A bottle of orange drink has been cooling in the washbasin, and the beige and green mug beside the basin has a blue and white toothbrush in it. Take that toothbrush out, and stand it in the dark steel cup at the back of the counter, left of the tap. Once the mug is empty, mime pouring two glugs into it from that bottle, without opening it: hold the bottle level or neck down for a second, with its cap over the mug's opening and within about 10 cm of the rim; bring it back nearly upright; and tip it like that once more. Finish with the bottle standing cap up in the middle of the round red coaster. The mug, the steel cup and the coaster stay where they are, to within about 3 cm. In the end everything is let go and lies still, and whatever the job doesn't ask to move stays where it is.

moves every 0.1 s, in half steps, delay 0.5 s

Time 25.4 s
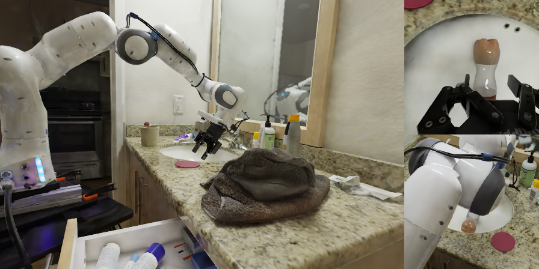C508 R498560492446583486443476578071e441456444

R496500499
R496500499
R495500497
R496500499
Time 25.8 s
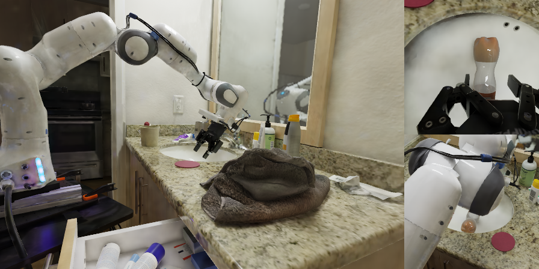C508 R499559493446583487443476578071e441457444

R496500499
R496500499
hold
hold
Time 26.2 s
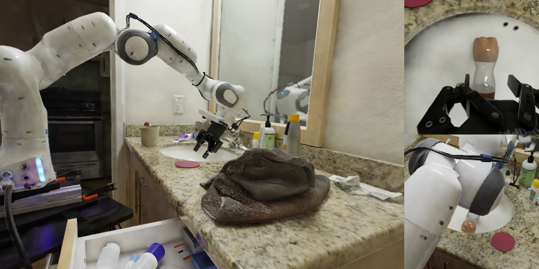C508 R499559493446583487443475578071e441457444

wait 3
R494510501
R488526502
R478552503
R472566504
R476560504
R479556505
R485550506
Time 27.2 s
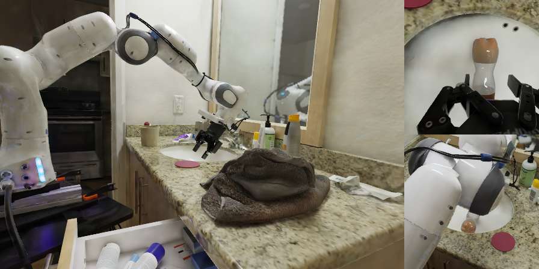C508 R498560493446583487443475578071e441456444

R489546508
R491542509
R493538509
R496534511
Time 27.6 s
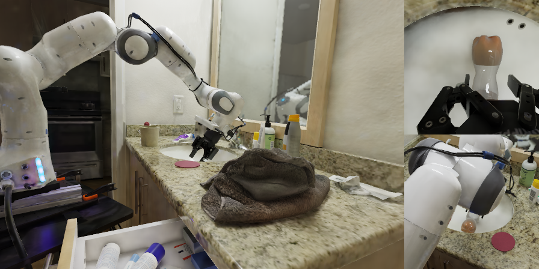C508 R494567493446583487443475578071e441456444

R496532511
R496530511
R495530509
R497528509
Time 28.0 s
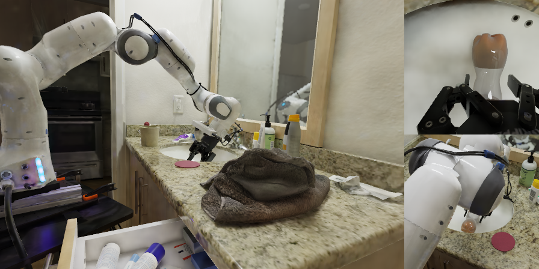C508 R492572492446583487443475578071e441457444

R500524510
R502518510
R504514512
R504514512
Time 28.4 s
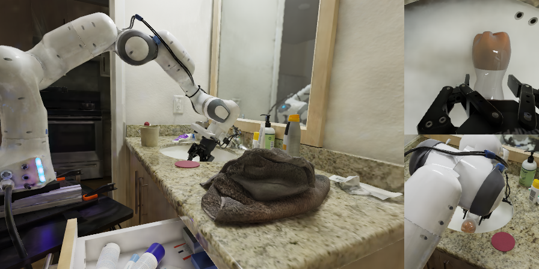C508 R490575492446583487443475578071e441457444

R506512511500502498460
R506512511500502498460
R503512510500502498460
R505510507500502500460
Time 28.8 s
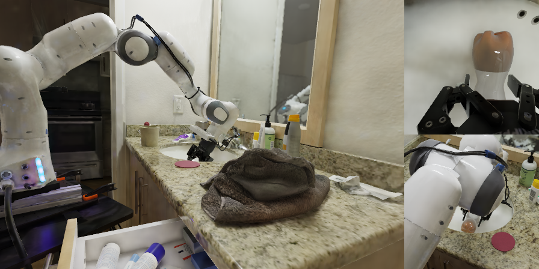C508 R489577492446583487443475578071e442457444

R505506505500500500460
R505506505500500500460
R505506505500500500460
R505506505
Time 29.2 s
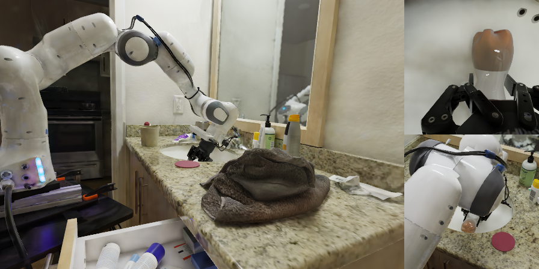C508 R489578493446583487443475578054e442457444

R505506505
R505506505
R505506505
R505506505
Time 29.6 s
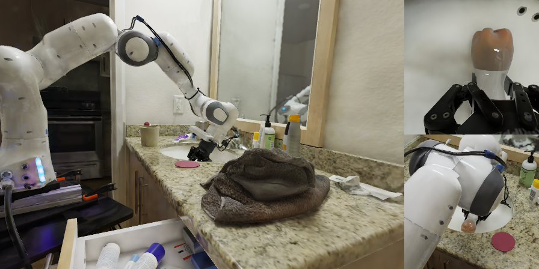C508 R489578493446583487443475579049e442458444

R505506505
R505506505
R505506505
R505506505
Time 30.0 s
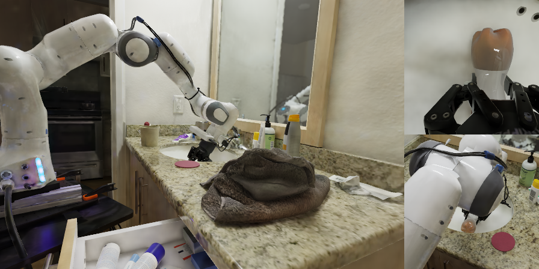C508 R489578493446583487443475579049e441458444

R505506505
R505506505
R505506505
R505506505
R505506505
R505506505
R505506505
R505506505
R505496503
R505488503
R500460500
R494432499504498499490
R479394495512494498490
R462358490520492499490
R434332480528486500490
R435364471524486498490
R417366460526482498490
R405378458532480499490
R393376460538476498490
R393386462544474497490
